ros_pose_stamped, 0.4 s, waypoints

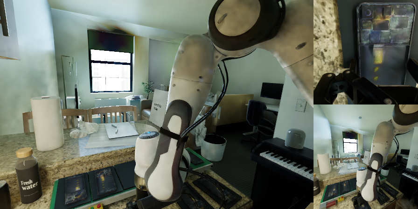R 396 262 11, 0 0 -100, -1 100 0, 83. Camera -20 470 547, 85 -48 -20, -48 -87 4
pose: {position: {x: 0.3963, y: 0.2619, z: 0.0113}, orientation: {x: 0.005, y: -1.000, z: 0.000, w: 0.002}}
gripper: {position: 0.0826}

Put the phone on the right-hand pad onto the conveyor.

pose: {position: {x: 0.3915, y: 0.2532, z: 0.0513}, orientation: {x: 0.003, y: -1.000, z: -0.001, w: 0.000}}
gripper: {position: 0.0886}
